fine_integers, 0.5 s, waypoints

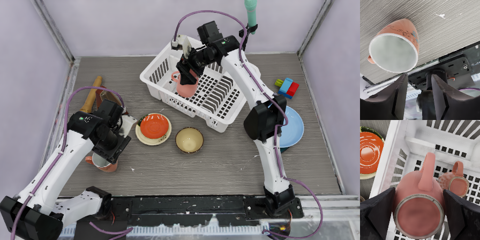R 459 1 198, 21 71 -67, 95 -30 -2, 68. L 146 259 154, 18 -1 -98, -53 -84 -9, 35. Camera -166 8 944, 50 2 -87, -1 -100 -2
45871,63,19779,-20178,-14613,-8824,6790,14649,25887,15443,-29639,8719,-2678,3507

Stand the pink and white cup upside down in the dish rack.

45794,146,13227,-21436,-15792,-7443,2769,14900,26643,9749,-29482,9216,-2723,3562
